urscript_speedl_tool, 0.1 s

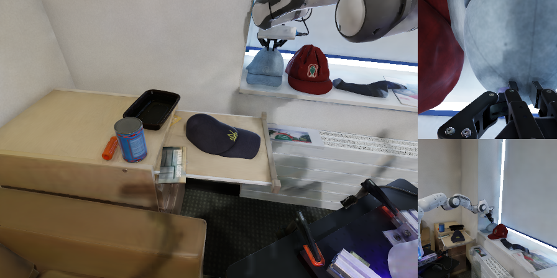R 297 328 1004, 16 90 41, -97 7 24, 17. Camera 438, 4 66 75, 100 -6 0

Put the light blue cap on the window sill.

speedl(in_tool([0.000, 0.000, 0.000, -0.01, -0.02, 0.00]), a=5)
rq_move(238)
